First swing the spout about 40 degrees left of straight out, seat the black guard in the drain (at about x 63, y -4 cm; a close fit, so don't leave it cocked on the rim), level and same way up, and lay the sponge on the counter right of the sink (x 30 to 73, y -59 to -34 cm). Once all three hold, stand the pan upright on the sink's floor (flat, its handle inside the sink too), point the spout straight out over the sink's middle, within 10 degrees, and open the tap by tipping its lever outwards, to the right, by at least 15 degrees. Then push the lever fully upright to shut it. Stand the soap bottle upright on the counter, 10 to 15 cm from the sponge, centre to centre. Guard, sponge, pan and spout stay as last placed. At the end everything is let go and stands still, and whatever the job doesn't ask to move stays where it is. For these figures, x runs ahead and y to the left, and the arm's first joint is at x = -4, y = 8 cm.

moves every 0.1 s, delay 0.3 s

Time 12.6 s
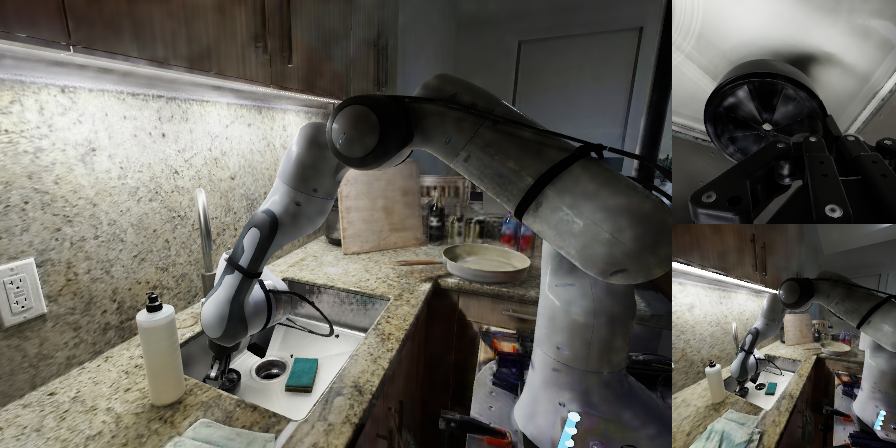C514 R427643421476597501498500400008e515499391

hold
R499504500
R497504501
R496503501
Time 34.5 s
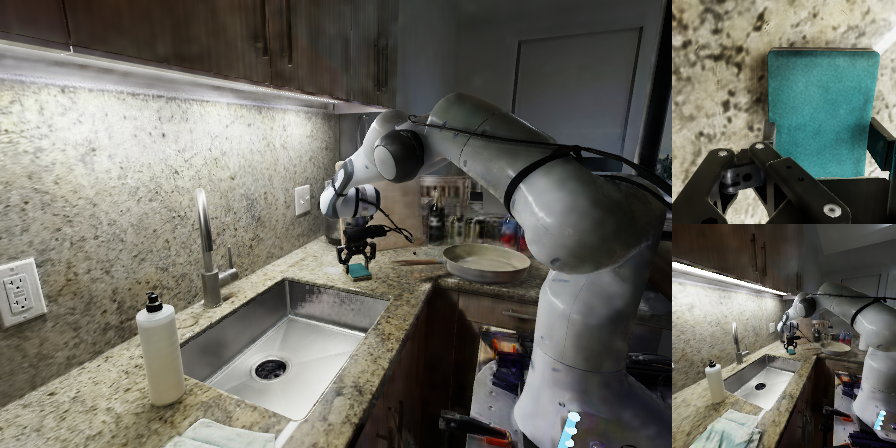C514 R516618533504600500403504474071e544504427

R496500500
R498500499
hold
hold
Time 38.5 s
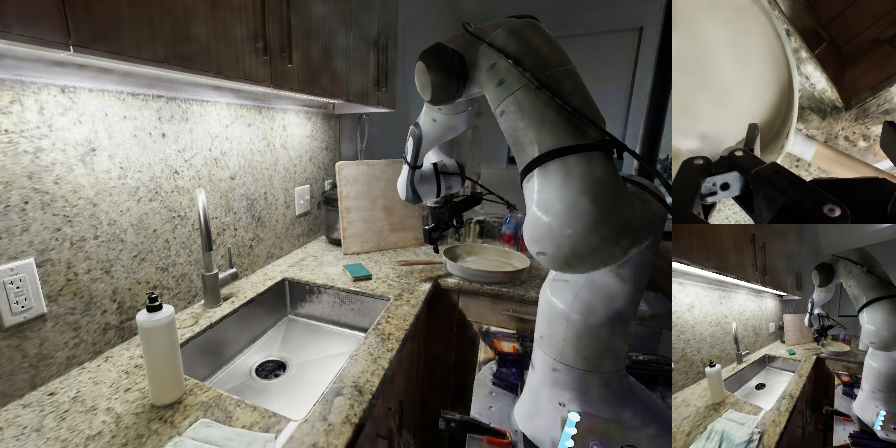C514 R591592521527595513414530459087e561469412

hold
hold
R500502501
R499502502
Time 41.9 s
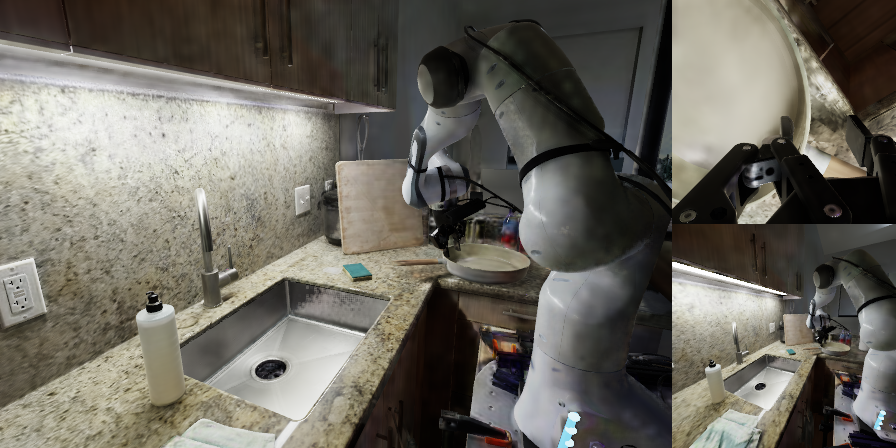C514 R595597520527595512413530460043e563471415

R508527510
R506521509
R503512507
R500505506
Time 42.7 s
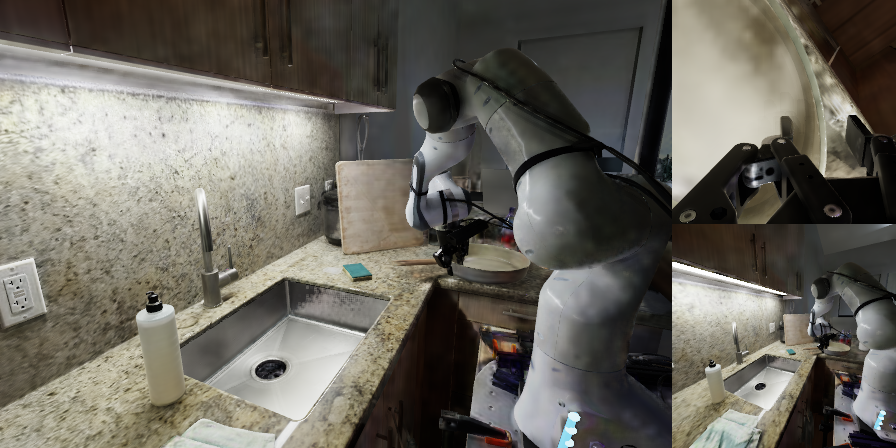C514 R599613523528595511414530459042e563481423

R500500501501499500479
R500500500501499500489
R500500500501500500493
R500500500501500500493
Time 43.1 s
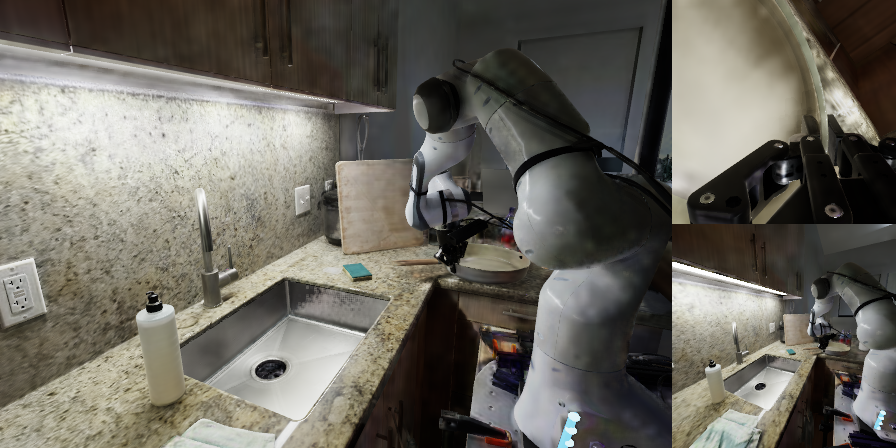C514 R599613524527595512414530459009e563481424

R500500500501500500493
hold
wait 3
R500491499
R500481499
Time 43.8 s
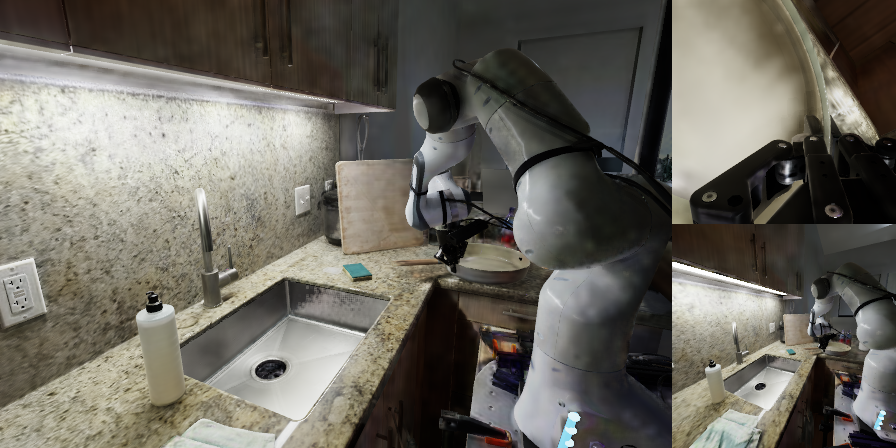C514 R599613524527595513414530459007e563481423

R500464499
R500448499
R500442499
R501439499
R502448498
R503458496
R505468495
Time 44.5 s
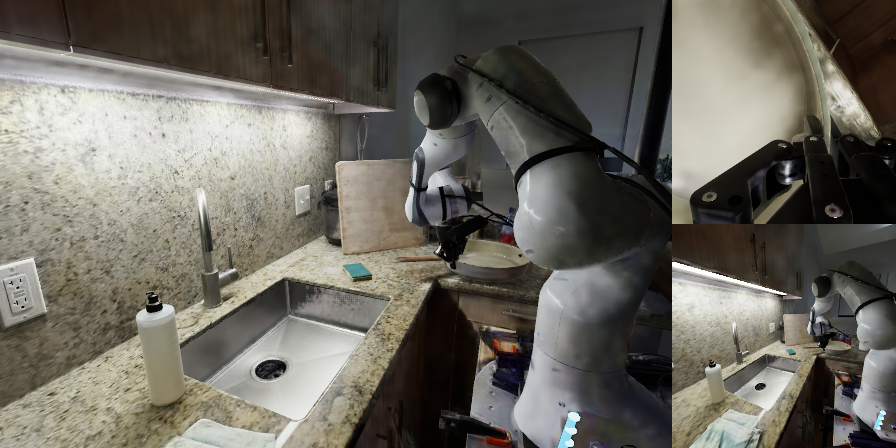C514 R598608524526596513414529459007e564479422

R505472496499499497493
R505473497499499497493
R505472499499499497493
R503473500
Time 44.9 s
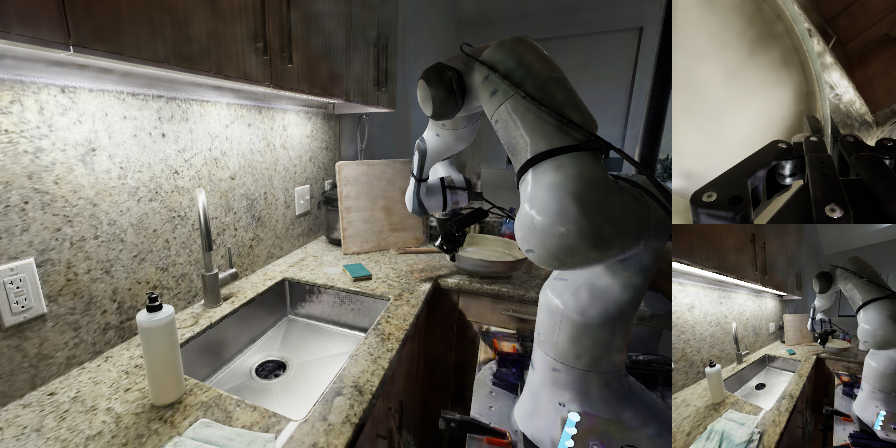C514 R598603524525596514413528460007e564475419

R502479500
R500488500
R500498499
R499504499
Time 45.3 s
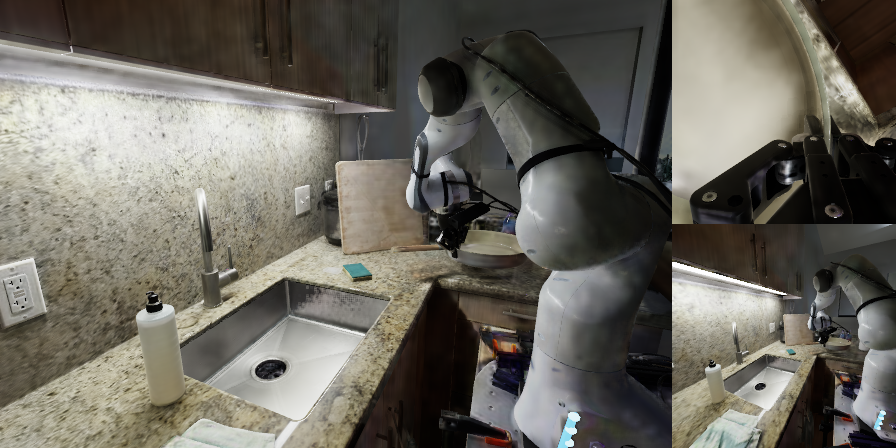C514 R599598524527595513415530458007e564473417

R499507500
R499506502
R500504504
R501503506
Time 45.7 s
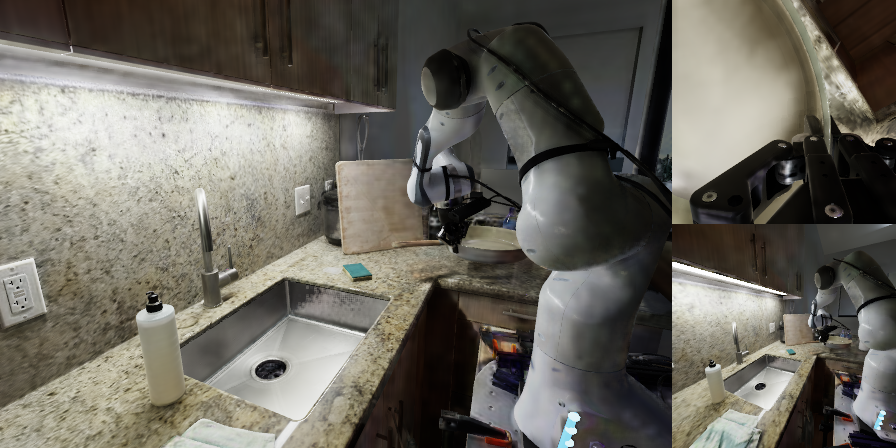C514 R599595523527595513414530458007e565471416

R501502506
R501502506
R501501506
R501500506
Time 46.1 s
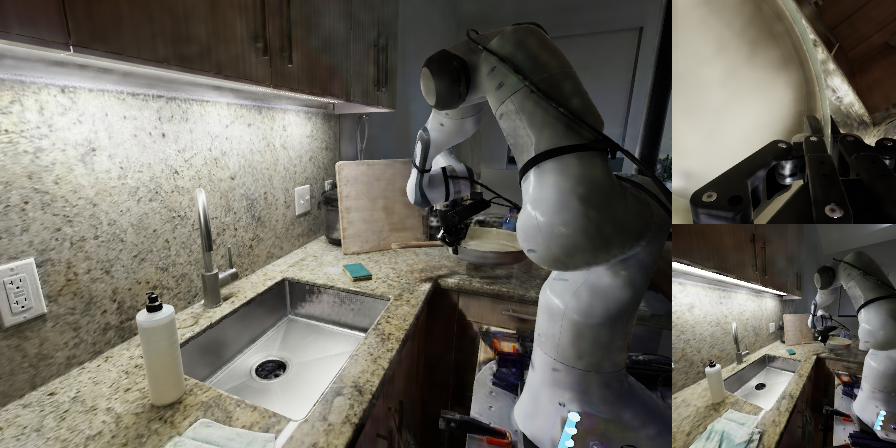C514 R599596522527596512414530459007e565471416

R501500505
R501500504
R501500502
hold
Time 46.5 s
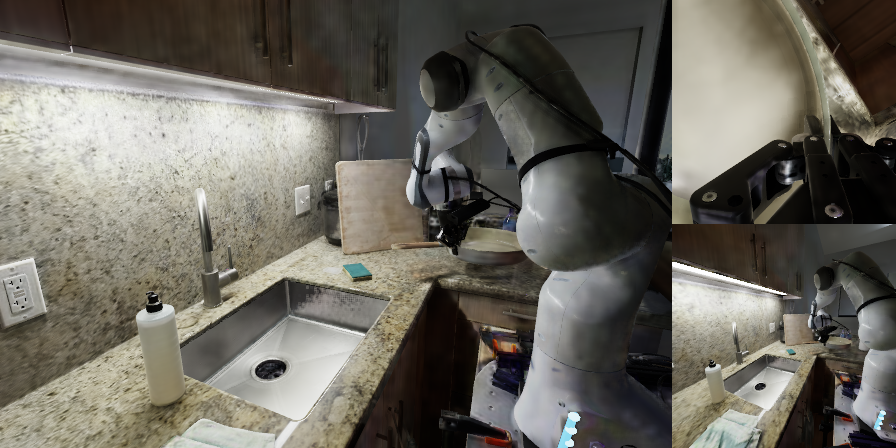C514 R599596523527595512414530458007e565472416

hold
hold
hold
hold
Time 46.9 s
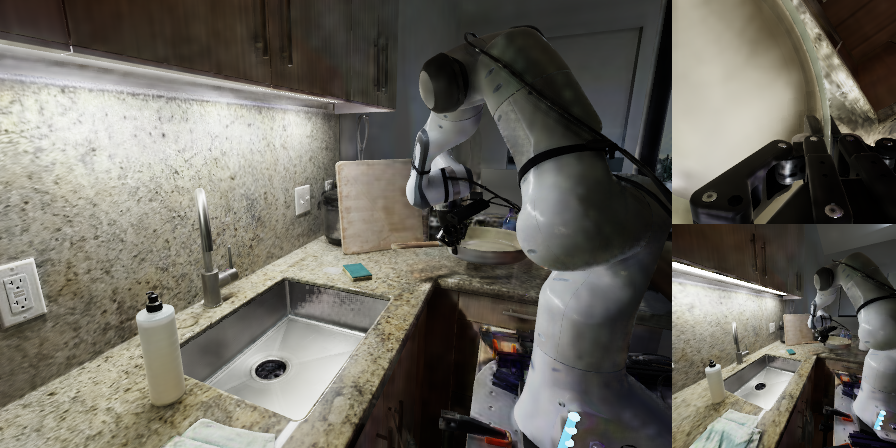C514 R599596524528595513414531459007e564472416

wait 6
R493499495500499500493
R486499491500498500493
R466499478500496500493
R449498465500494500493
R433496452500492500493
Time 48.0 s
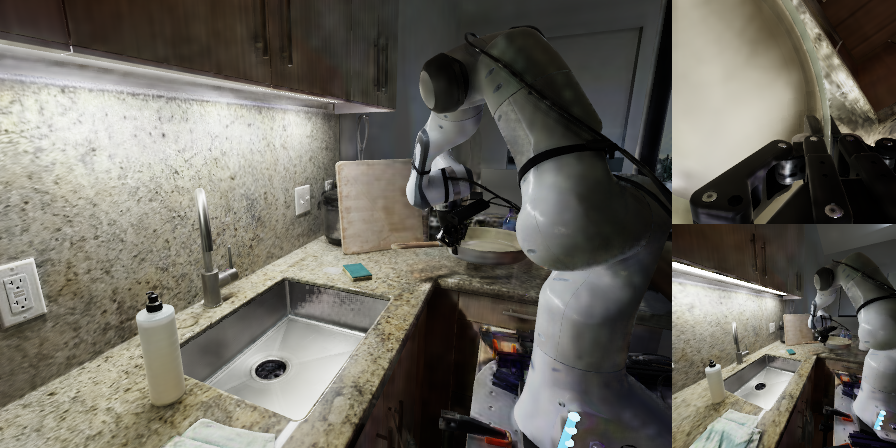C514 R599597524527595513414530458007e564472416

R425494443499491501493
R425491439499491501493
R429490437499491501493
R433490438500491501493
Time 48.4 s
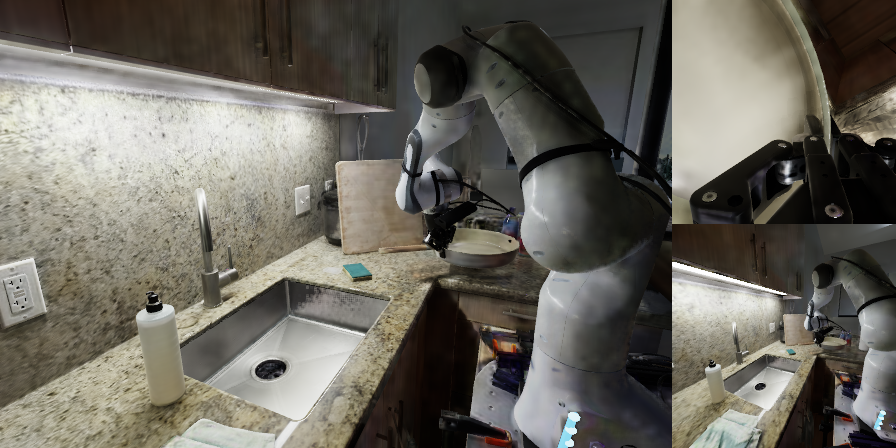C514 R585598519527595515417531453007e561470412

R435491439500491501493
R436492439499492501493
R436493440499492500493
R437493442499492500493
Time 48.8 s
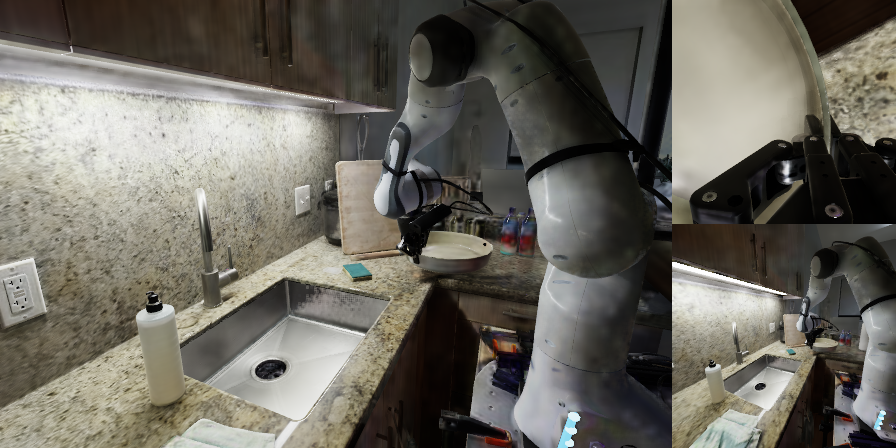C514 R560597505525595518422531445007e556464401

R437493443499491500493
R438493443499491500493
R438494444498492499493
R438494444498492499493
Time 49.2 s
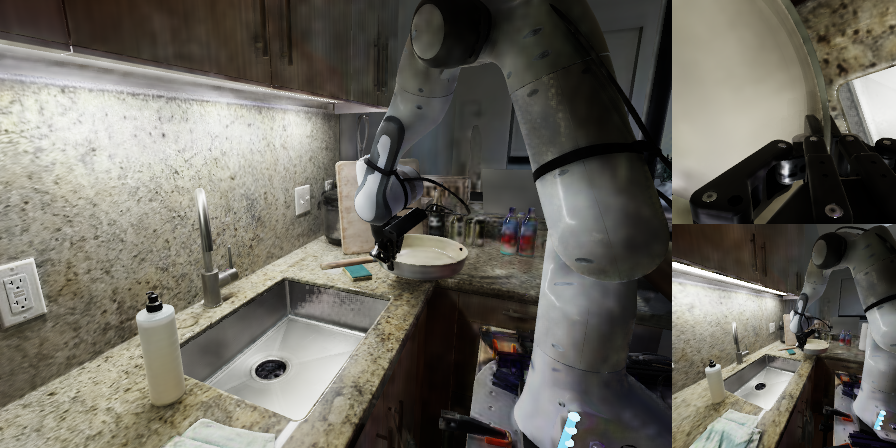C514 R537597490523595521428531438007e553460392

R438494444497492498493
R439494445497492498493
R440494447498492497493
R439493450498492496493
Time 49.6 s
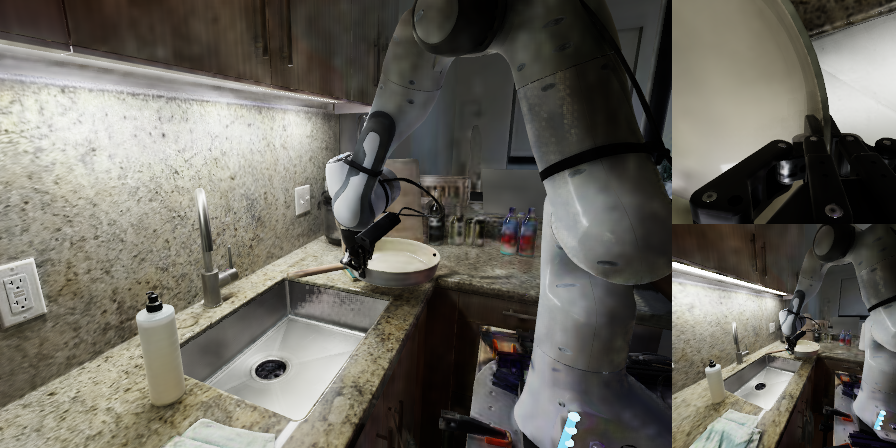C514 R515596476518595524434530431007e550459385

R439493452499492496493
R438494454499492495493
R438497456499492495493
R444507461499493494493
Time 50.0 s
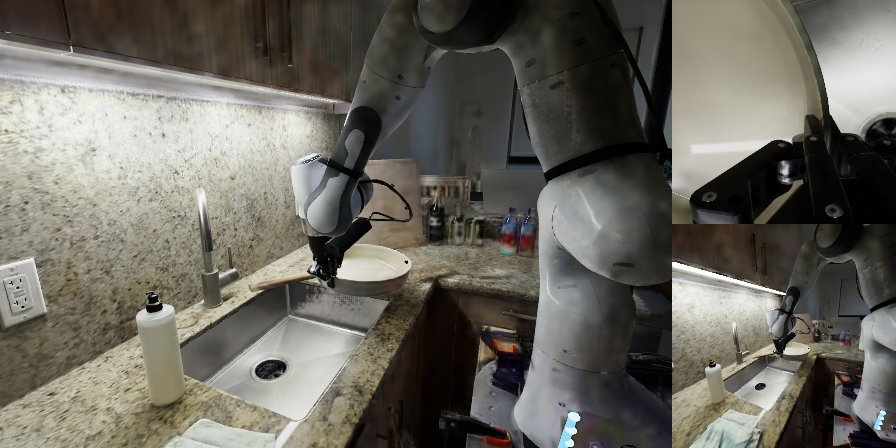C514 R493596460514596525441528425007e547459380

R450517465500494494493
R465533474499496494493
R477545481499498494493
R491558490499500494493
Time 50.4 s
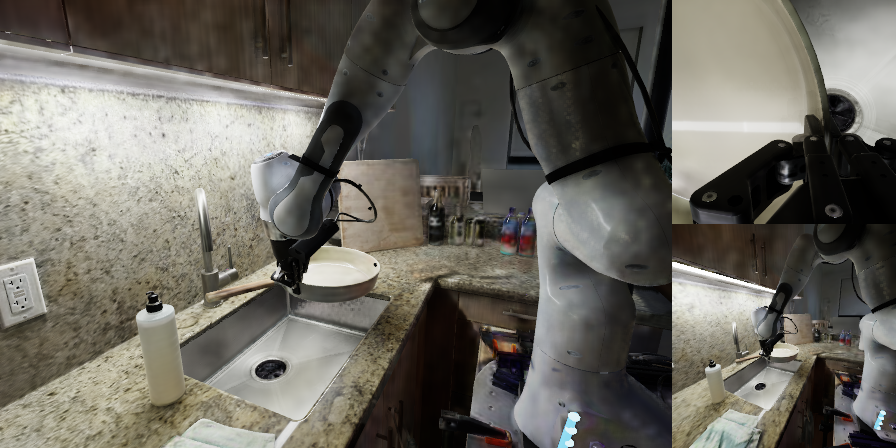C514 R472594447511596526449528419007e542461376

R498567495499501495493
R502574498499502496493
R503577499499502496493
R504578499499502497493
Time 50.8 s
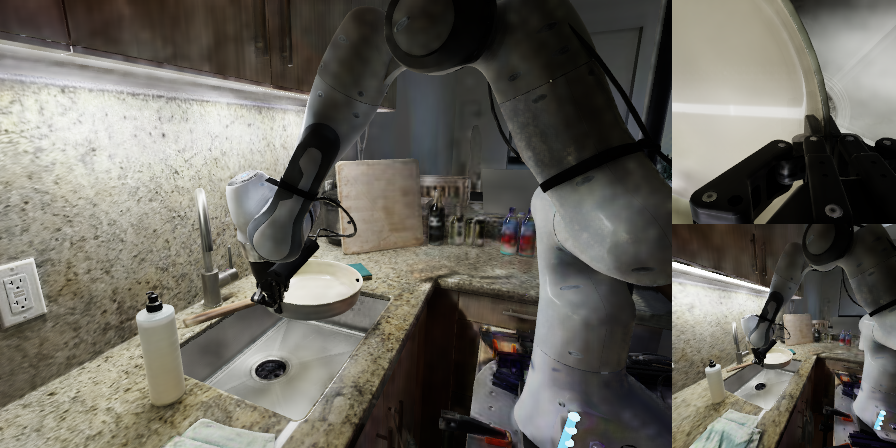C514 R463605441512596527453529417007e533468376

R504577500499502497493
R504572500499502497493
R505566500499502497493
R505553500499502497493
